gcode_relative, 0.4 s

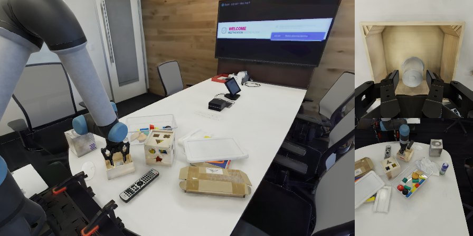R 411 175 61, -7 -12 -99, 90 -43 -2, 47. Camera 65 -487 651, 70 55 -46, 62 -79 -1

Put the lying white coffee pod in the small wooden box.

G91 G1 X69.3 Y12.0 Z51.5 A-3.2 B-2.7 C-12.1 S46.1
